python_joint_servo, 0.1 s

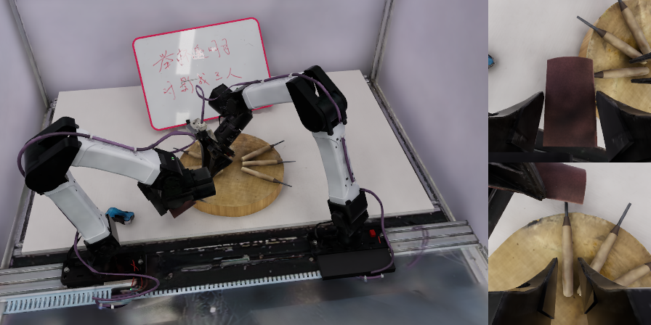R joints 39 114 81 -45 -51 -75, 239 33 80, -39 69 -62, 87 49 0, 27. L joints -78 75 39 -51 -54 -110, 158 126 86, 80 14 -59, 38 -87 32, 66. Camera -739 62 1041, 72 -10 -69, -13 -99 0
right.servo_j([0.680, 1.987, 1.408, -0.779, -0.884, -1.302])
right.gripper.move(0.027)
left.servo_j([-1.366, 1.314, 0.679, -0.889, -0.951, -1.911])
left.gripper.move(0.066)

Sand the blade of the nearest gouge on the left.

right.servo_j([0.680, 1.934, 1.416, -0.753, -0.894, -1.299])
right.gripper.move(0.028)
left.gripper.move(0.046)
